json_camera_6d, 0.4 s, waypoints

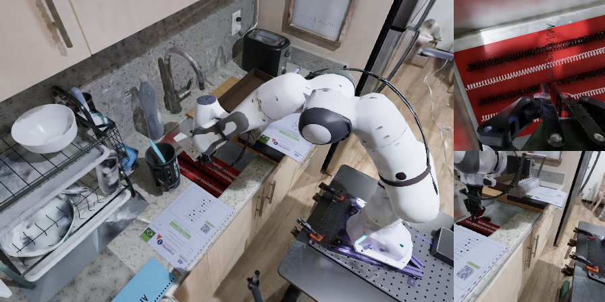R -111 57 1223, -12 69 72, -64 -60 48, 9. Camera 1074, 0 -64 -77
{"arm": {"position": [-0.111, 0.057, 1.223], "rotation": [-0.758, 0.404, -0.512, -0.642, -0.601, 0.476], "gripper": 0.009}}

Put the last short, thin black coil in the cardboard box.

{"arm": {"position": [-0.091, 0.048, 1.202], "rotation": [-0.762, 0.421, -0.493, -0.643, -0.586, 0.493], "gripper": 0.000}}
